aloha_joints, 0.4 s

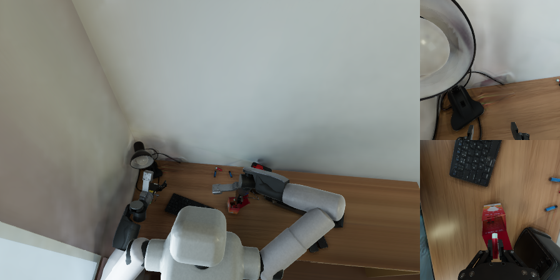R joints 126 44 -134 -121 59 49 38, 323 -146 186, 4 5 -100, 100 3 4, 9. L joints 31 30 -11 -128 -34 41 3, 401 293 127, 81 -10 -58, -13 -99 0, 70. Camera -89 -8 1362, 54 2 -84, 9 -100 3
[0.544, 0.527, -0.186, -2.240, -0.588, 0.723, 0.054, 1.00, 2.206, 0.764, -2.343, -2.114, 1.030, 0.862, 0.665, 0.13]

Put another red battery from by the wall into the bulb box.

[0.544, 0.527, -0.186, -2.240, -0.588, 0.723, 0.054, 1.00, 2.107, 0.763, -2.328, -2.098, 0.989, 0.859, 0.623, 0.00]
